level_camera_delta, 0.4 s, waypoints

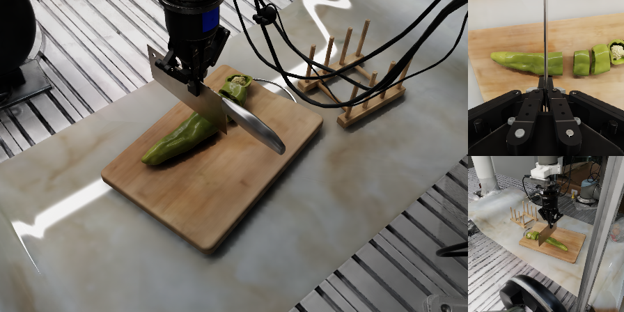R -53 573 565, -2 100 -3, 69 4 73, 3. Camera 712, 1 80 60, 100 -1 0

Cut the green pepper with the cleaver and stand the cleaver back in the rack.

R501527501501499499497
